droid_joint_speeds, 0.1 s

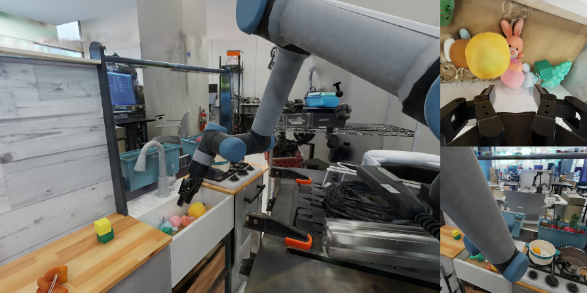R joints -212 -28 94 -160 -65 -215, 683 -148 -5, 30 32 -90, -10 95 31, 52. Camera 260 453 373, 41 -88 -23, -91 -42 0

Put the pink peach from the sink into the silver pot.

[0.06, 0.20, -0.15, -0.07, -0.01, 0.07, 0.38]
